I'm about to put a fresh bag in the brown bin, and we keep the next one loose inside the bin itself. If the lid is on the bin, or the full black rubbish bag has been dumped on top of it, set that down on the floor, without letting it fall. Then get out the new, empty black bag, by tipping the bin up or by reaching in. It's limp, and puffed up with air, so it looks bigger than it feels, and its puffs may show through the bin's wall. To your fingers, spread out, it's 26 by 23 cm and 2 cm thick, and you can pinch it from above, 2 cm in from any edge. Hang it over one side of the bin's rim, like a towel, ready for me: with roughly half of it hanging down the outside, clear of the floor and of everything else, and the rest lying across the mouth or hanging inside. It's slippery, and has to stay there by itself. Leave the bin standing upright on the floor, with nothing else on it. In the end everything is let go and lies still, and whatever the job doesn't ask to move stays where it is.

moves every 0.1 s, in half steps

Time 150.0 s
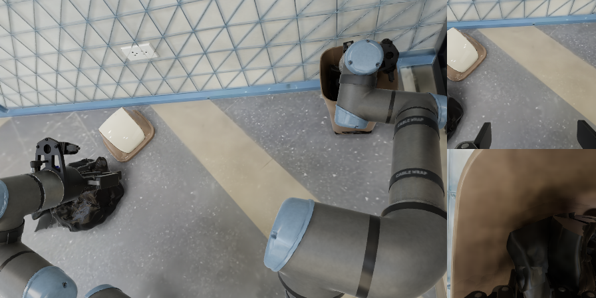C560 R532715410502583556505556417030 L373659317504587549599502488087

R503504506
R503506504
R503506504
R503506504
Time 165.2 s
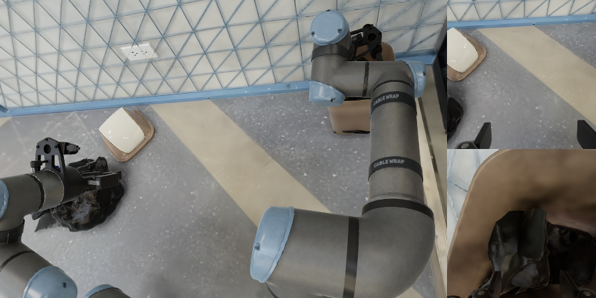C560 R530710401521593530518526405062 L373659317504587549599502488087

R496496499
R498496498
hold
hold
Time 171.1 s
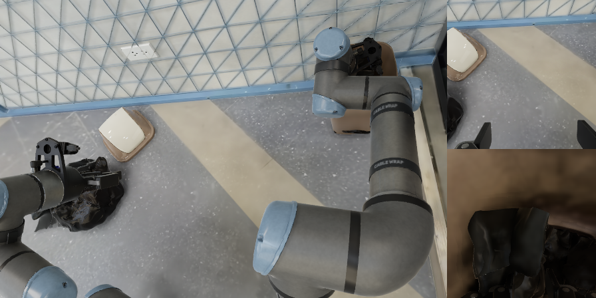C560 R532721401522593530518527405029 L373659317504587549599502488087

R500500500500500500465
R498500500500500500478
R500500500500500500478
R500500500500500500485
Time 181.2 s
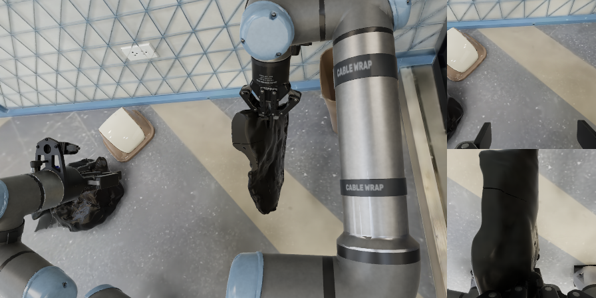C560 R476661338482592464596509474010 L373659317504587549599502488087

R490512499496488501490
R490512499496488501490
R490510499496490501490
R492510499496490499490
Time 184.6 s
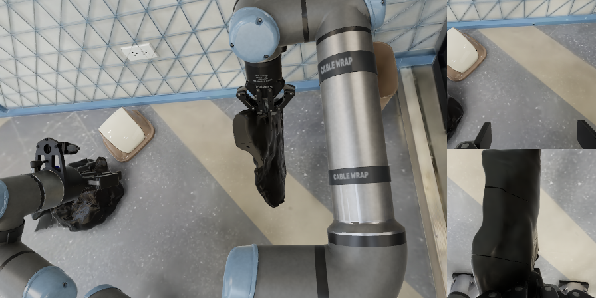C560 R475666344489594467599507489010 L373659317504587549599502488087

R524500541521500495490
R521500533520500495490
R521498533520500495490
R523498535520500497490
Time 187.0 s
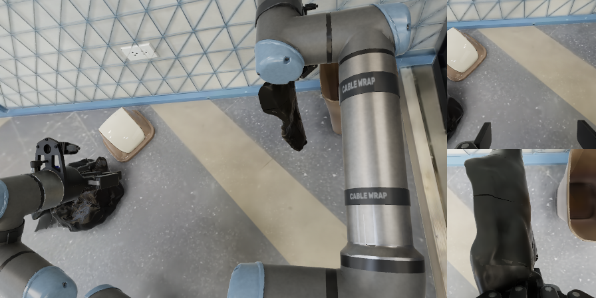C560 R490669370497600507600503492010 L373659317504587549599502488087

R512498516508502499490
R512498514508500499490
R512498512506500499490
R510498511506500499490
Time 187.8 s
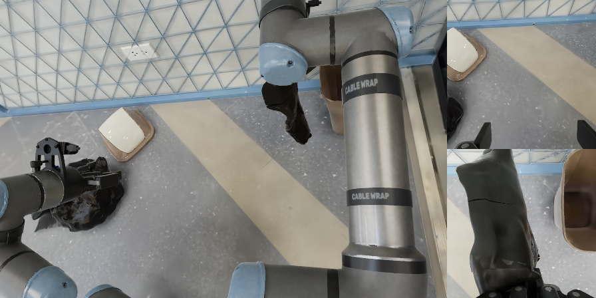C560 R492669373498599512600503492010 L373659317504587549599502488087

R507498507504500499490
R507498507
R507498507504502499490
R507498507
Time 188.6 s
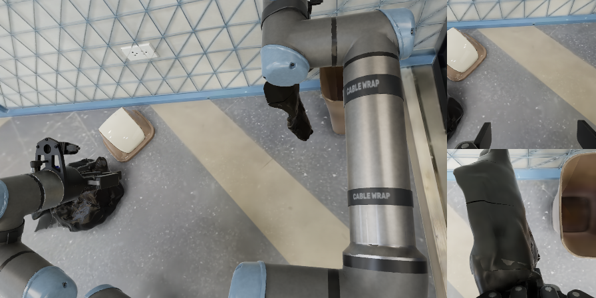C560 R493669375498599514600503492010 L373659317504587549599502488087

R507496505
R505496503
R504496501
R502496500
R502496500
R502496500
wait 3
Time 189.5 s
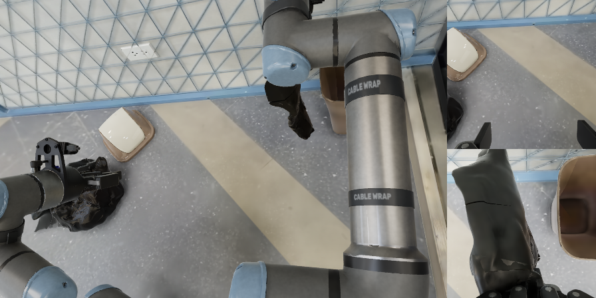C560 R494669375499599515600503491010 L373659317504587549599502488087

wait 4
R508502501503498504490
R514504502505498507490
R520506501505498509490
R522508501505498509490
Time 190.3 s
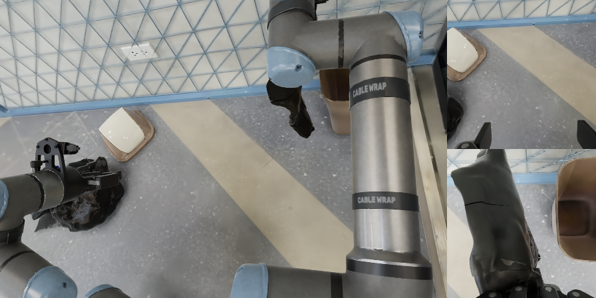C560 R495669375497599517599505491010 L373659317504587549599502488087

R522506501505498509490
R522506501505498509490
R520506501505498509490
R518506499505498509490
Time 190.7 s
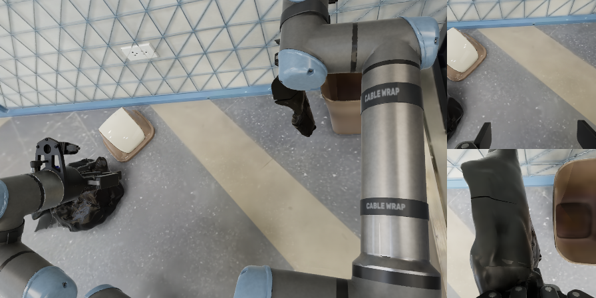C560 R498669375493598519599509492010 L373659317504587549599502488087

R516506500505498509490
R514506500503498508490
R512504500503498506490
R512504500503498506490
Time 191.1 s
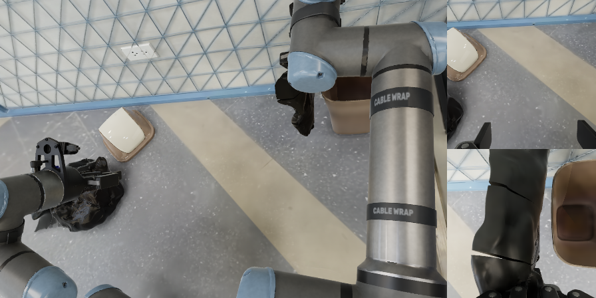C560 R500670376489597521599512493010 L373659317504587549599502488087

R510504501
R510504501503500506490
R508504501
R508504501
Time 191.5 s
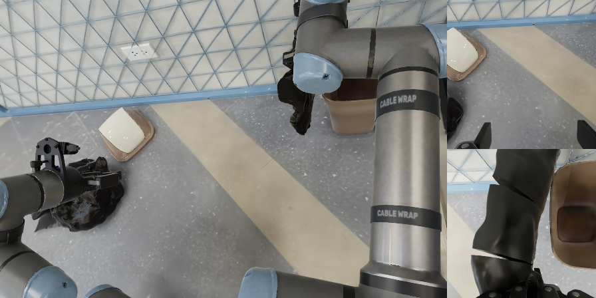C560 R501670376488597522599514493010 L373659317504587549599502488087

R508504499503498504490
R508504499
R508504499503498504490
R508504499
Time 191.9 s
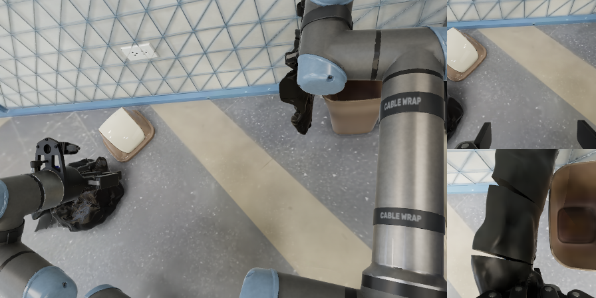C560 R502670376486596523599516493010 L373659317504587549599502488087

R508504501501500504490
R506504501501500504490
R506504501501500506490
R506504499
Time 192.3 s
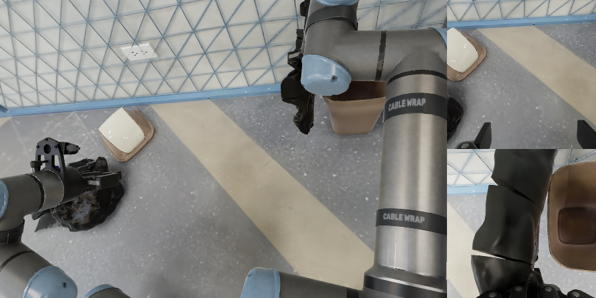C560 R503670376485596523598517493010 L373659317504587549599502488087

R506504499
R504502499
hold
hold
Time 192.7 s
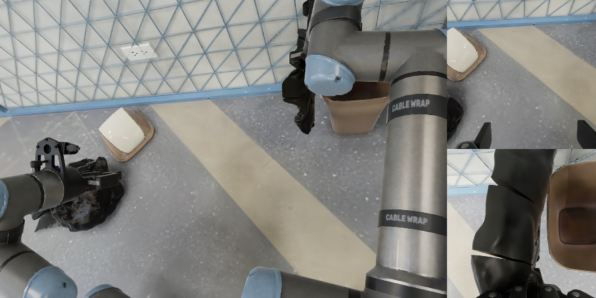C560 R504670376484596524598519493010 L373659317504587549599502488087

hold
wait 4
R510504499503498506490
R522506497503496510490
R530508498506496513490
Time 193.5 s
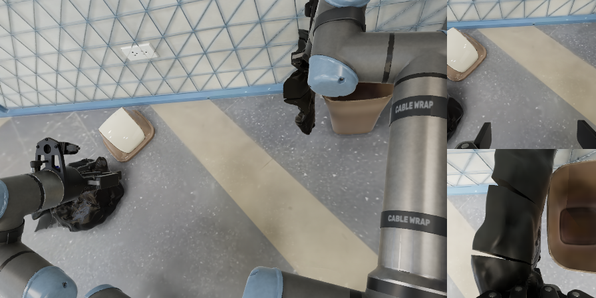C560 R505671375481595524598521494010 L373659317504587549599502488087

R538508497507496517490
R540508496507494519490
R540508496507496519490
R542510496507496517490
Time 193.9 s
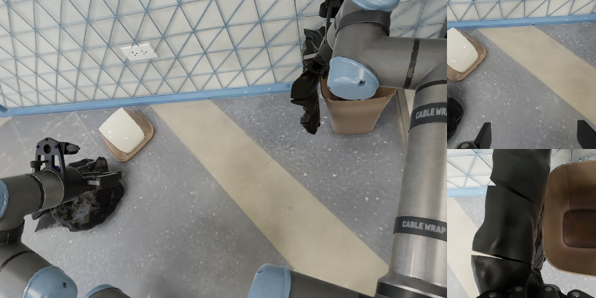C560 R509672375474593526596528497010 L373659317504587549599502488087

R542512496506496513490
R540514498506498511490
R540518498505498505490
R540520498504500501490
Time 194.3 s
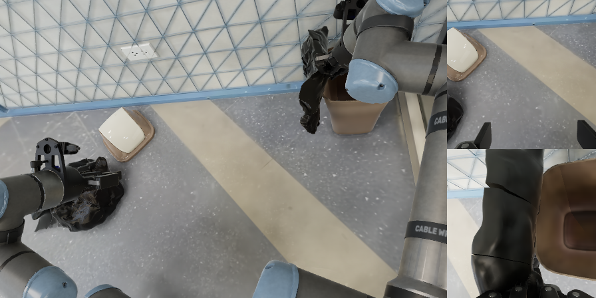C560 R514674375469591528595533499010 L373659317504587549599502488087

R538522497504500497490
R534524497503502495490
R532526497503502493490
R528526498503502493490
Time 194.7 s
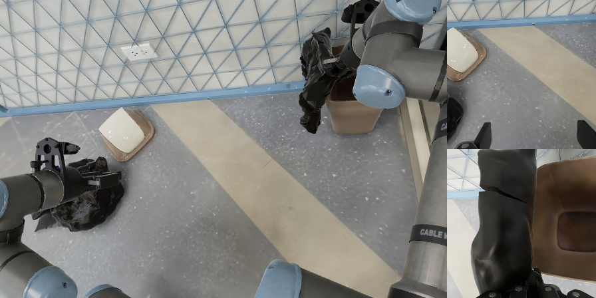C560 R518677374470591529595531499010 L373659317504587549599502488087

R524524499503502493490
R520524499503502493490
R516524500501502492490
R512522498501502492490
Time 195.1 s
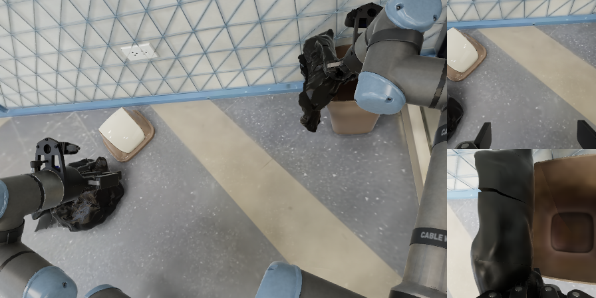C560 R521680374473592530596529498010 L373659317504587549599502488087

R510522499501502494490
R508520499501502494490
R506518499
R504514499
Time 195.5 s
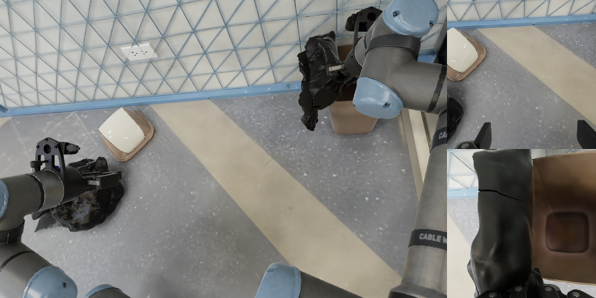C560 R522682374476592530596526498010 L373659317504587549599502488087

R504512499499502496490
R502512500
R502510502
R502510502499502496490
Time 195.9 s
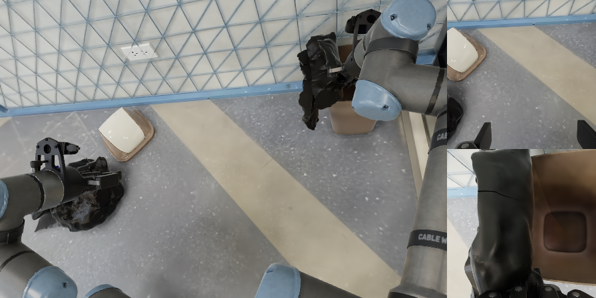C560 R522684374477592530597525497010 L373659317504587549599502488087

R502510502
R502510502
R502510500
R502510500
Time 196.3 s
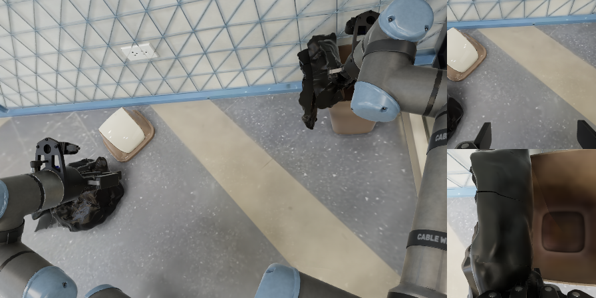C560 R523685374478593530597524497010 L373659317504587549599502488087

R502510500500500498490
R502510500
R502510502499502496490
R500510502
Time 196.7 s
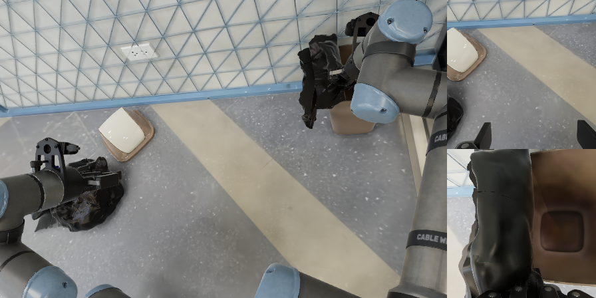C560 R523686374479593530597523497010 L373659317504587549599502488087

R500510502
R500510502
R500510500
R500508500
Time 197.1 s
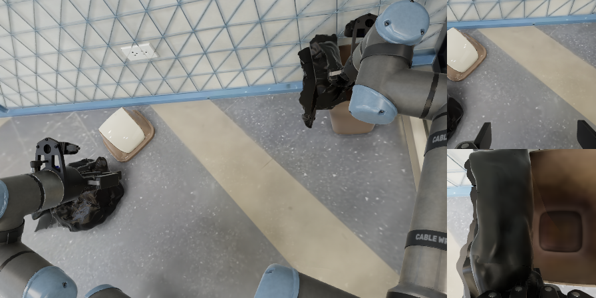C560 R523687374480593530597522496010 L373659317504587549599502488087

R500506500
hold
hold
hold
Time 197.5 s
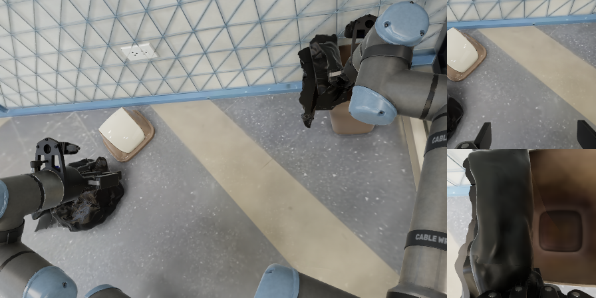C560 R523687374480593530597522496010 L373659317504587549599502488087

hold
R498502502500504498490
R496502501500508498490
R496502501500512500490
R496502501500514500490
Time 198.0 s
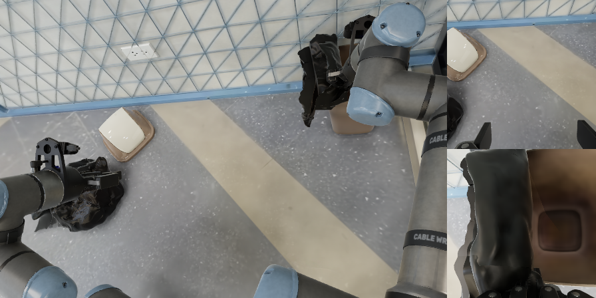C560 R523688374481593531597522493010 L373659317504587549599502488087

R496498501502514500490
R494496499502516500490
R496496499502512500490
R496496499500508500490
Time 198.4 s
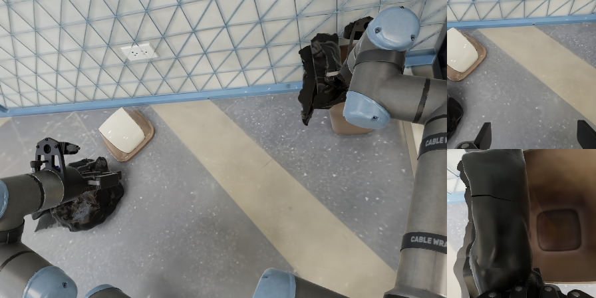C560 R522688374483593532597522487010 L373659317504587549599502488087

R498496498
hold
hold
R500496500
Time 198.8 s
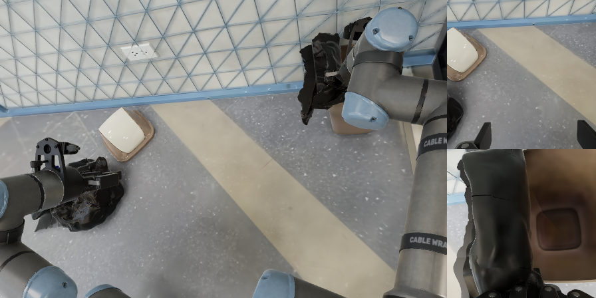C560 R522688374484593532597522486010 L373659317504587549599502488087

R500496500
R500496500
hold
hold
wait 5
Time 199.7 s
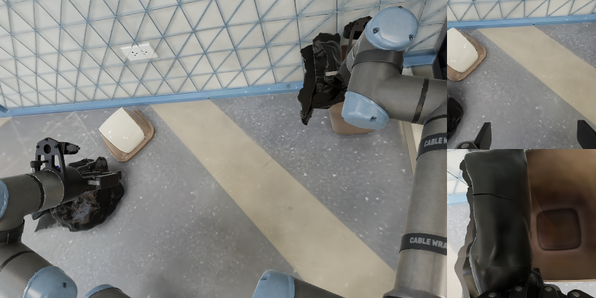C560 R522687374484593532597522486010 L373659317504587549599502488087

R500500500500500500532
R500502500500500500532
R500502500500500500532
R500502500500500500532
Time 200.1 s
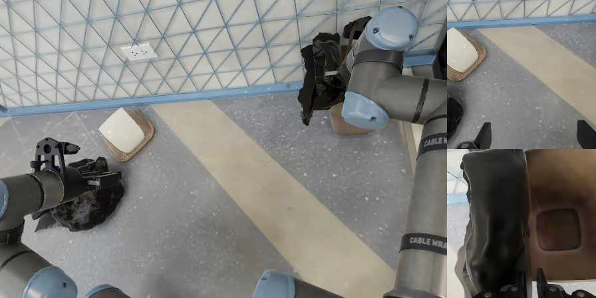C560 R522687374484593532597522486025 L373659317504587549599502488087

R500502500500500500526
R500502500500500500509
hold
hold
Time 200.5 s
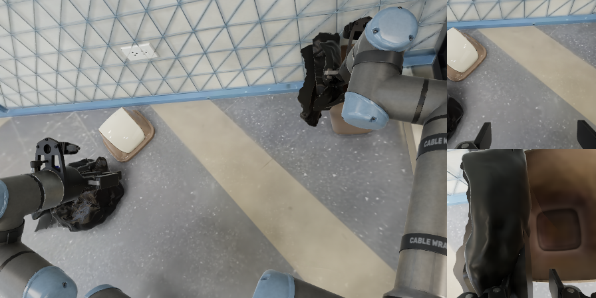C560 R522688374484593532597522486042 L373659317504587549599502488087

hold
hold
hold
hold
